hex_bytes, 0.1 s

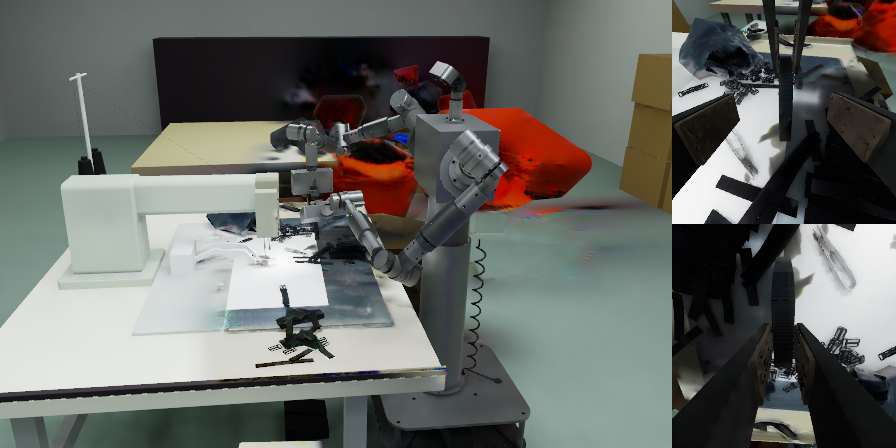R -87 716 2092, 1 100 0, -97 1 -25, 16. L -70 717 2013, -22 50 84, 96 -2 26, 78. Camera 839, 0 34 94, 100 0 0

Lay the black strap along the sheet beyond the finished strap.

800800800800800800D3E7F87ED7F7800800800002
